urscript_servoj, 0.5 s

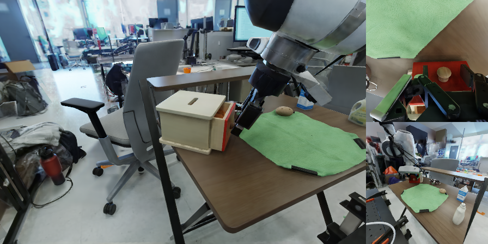R joints 7 36 13 -122 46 176 -76, 595 180 57, 26 26 -93, -71 70 0, 59. Camera 265 454 281, 84 -31 -46, -36 -93 -2
servoj([0.1171, 0.6307, 0.2219, -2.1251, 0.8113, 3.0751, -1.3253])
rq_move(85)

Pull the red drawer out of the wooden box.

servoj([0.1127, 0.6315, 0.2232, -2.1227, 0.8105, 3.0673, -1.3249])
rq_move(239)
